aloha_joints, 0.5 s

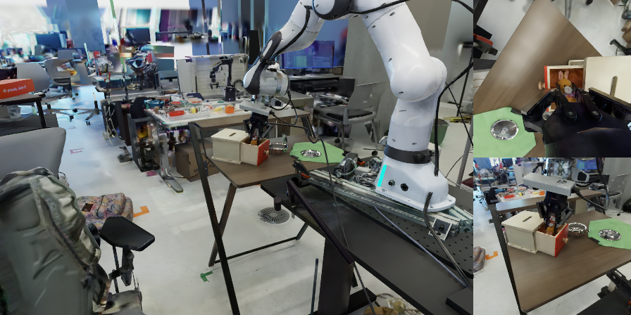R joints 25 35 -9 -113 28 151 46, 597 194 94, 4 18 -98, 79 60 14, 32. Camera -619 849 554, 85 -39 -36, -43 -91 -1
[0.444, 0.618, -0.155, -1.973, 0.494, 2.628, 0.809, 0.36]

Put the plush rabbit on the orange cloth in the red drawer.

[0.444, 0.611, -0.157, -1.978, 0.493, 2.624, 0.809, 0.51]
